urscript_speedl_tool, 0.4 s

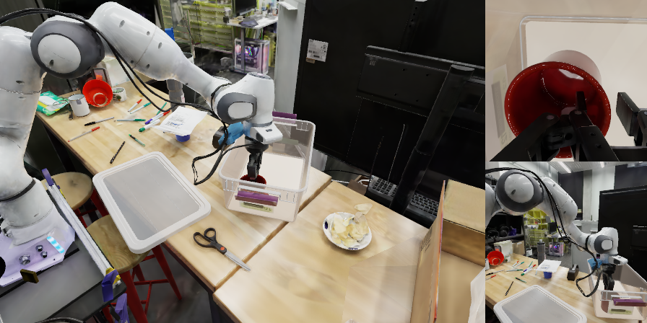R 38 628 713, -4 99 -14, 24 15 96, 35. Camera 699, 0 62 79, 100 0 0

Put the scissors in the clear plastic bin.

speedl(in_tool([0.000, -0.012, -0.204, 0.00, 0.00, 0.00]), a=5)
rq_move(156)
